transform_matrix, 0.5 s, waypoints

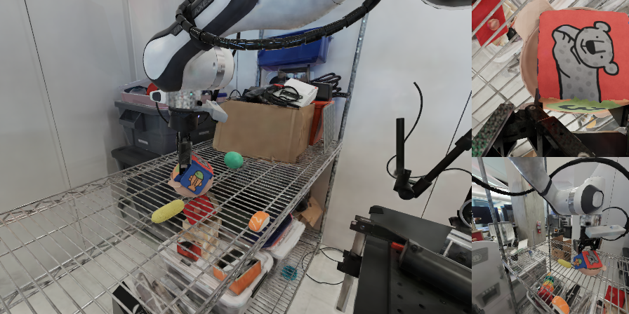R 801 -73 77, 6 2 -100, -76 65 -3, 68. Camera 354 333 345, 52 -77 -37, -82 -57 4
matrix: -0.648 -0.759 0.062 0.801 -0.759 0.650 0.023 -0.073 -0.057 -0.032 -0.998 0.077; gripper: 0.068

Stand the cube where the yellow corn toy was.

matrix: -0.643 -0.763 0.068 0.798 -0.762 0.646 0.039 -0.072 -0.074 -0.027 -0.997 0.105; gripper: 0.028
